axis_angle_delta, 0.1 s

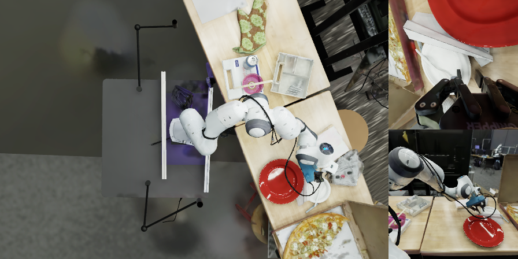R 674 -254 24, 14 -53 -83, -21 81 -55, 35. Camera -68 25 1988, 3 -1 -100, 100 1 3

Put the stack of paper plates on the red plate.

position: 0.0 0.0 0.1; rotation: -0.96 -0.14 0.25 0.3; gripper: 3.0
